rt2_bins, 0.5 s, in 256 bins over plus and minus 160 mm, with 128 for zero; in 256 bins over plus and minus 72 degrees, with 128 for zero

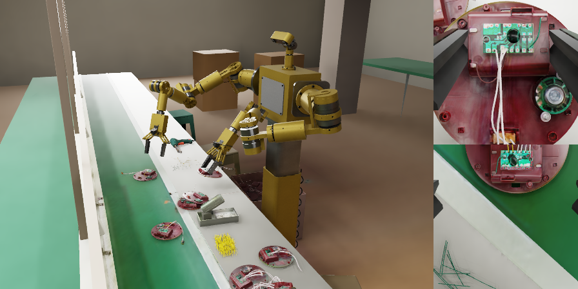R 601 -231 96, 25 24 -94, 67 -74 -1, 89. L 396 40 96, 63 8 -77, 12 -99 -1, 57. Camera 946 1673 856, -33 -88 -34, -94 35 0

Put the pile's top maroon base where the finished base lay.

0 121 124 138 128 127 128 1 105 52 120 130 140 67 210
